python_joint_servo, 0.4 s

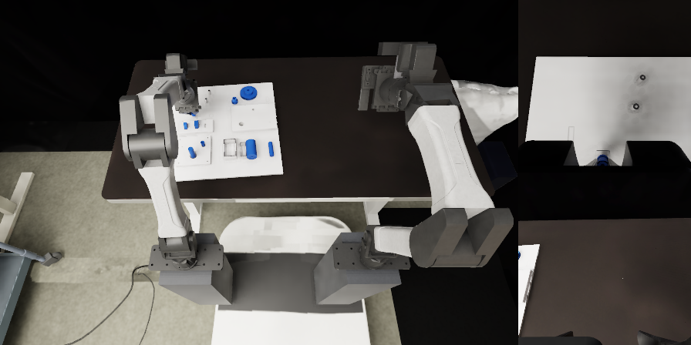R joints 0 71 72 -41 -1 0, 335 -250 237, 77 1 -64, 0 -100 -1, 72. L joints 3 118 85 -24 0 0, 477 276 36, 54 3 -84, 6 -100 1, 11. Camera -192 38 848, 47 1 -88, 0 -100 -2
right.servo_j([-0.001, 1.240, 1.257, -0.719, -0.013, 0.003])
right.gripper.move(0.072)
left.servo_j([0.057, 2.055, 1.483, -0.422, 0.006, -0.008])
left.gripper.move(0.011)

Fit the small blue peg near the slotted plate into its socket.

right.gripper.move(0.073)
left.servo_j([0.058, 2.124, 1.613, -0.568, 0.008, -0.001])
left.gripper.move(0.000)
